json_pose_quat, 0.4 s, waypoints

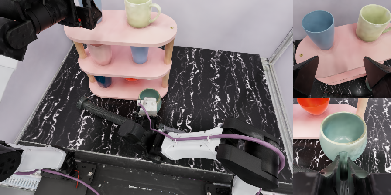R 245 38 117, 98 5 -21, 6 -100 2, 13. L 342 235 473, 96 -21 -20, -21 -98 1, 87. Camera -121 -14 767, 55 9 -83, 16 -99 0
{"right": {"position": [0.245, 0.038, 0.117], "rotation": [0.011, -0.777, -0.030, -0.629], "gripper": 0.013}, "left": {"position": [0.342, 0.235, 0.473], "rotation": [0.071, 0.770, -0.080, 0.630], "gripper": 0.087}}

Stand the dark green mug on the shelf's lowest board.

{"right": {"position": [0.294, 0.044, 0.121], "rotation": [0.020, -0.779, -0.036, -0.626], "gripper": 0.000}, "left": {"position": [0.342, 0.235, 0.474]}}
